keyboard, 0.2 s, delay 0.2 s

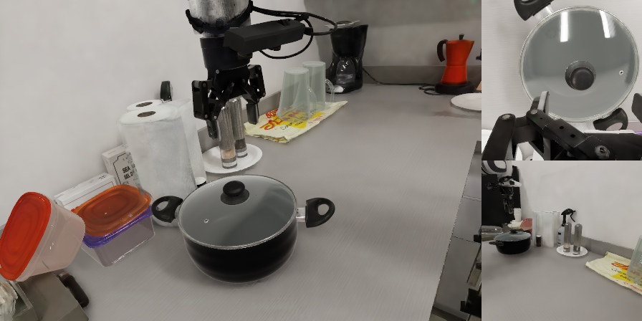R -32 188 493, 0 100 -1, -70 -1 -71, 84. Camera 457, -6 44 89, 99 12 0

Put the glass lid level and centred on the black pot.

-
